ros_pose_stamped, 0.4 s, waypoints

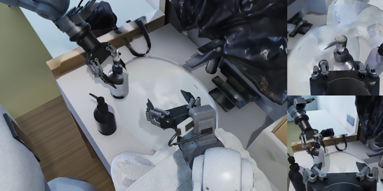R 445 -48 209, 27 84 -47, 95 -30 1, 89. L 407 122 112, 26 -65 -71, -93 -37 -1, 60. Camera 187 -329 821, 30 43 -85, 83 -56 0
right_pose: {position: {x: 0.4450, y: -0.0478, z: 0.2085}, orientation: {x: -0.692, y: -0.508, z: -0.415, w: 0.300}}
right_gripper: {position: 0.0885}
left_pose: {position: {x: 0.4071, y: 0.1215, z: 0.1121}, orientation: {x: 0.765, y: -0.521, z: 0.316, w: 0.211}}
left_gripper: {position: 0.0600}

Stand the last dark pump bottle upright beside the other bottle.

right_pose: {position: {x: 0.4450, y: -0.0477, z: 0.2086}, orientation: {x: -0.692, y: -0.508, z: -0.416, w: 0.300}}
right_gripper: {position: 0.0897}
left_pose: {position: {x: 0.3584, y: 0.1334, z: 0.1094}, orientation: {x: 0.746, y: -0.547, z: 0.308, w: 0.224}}
left_gripper: {position: 0.0195}
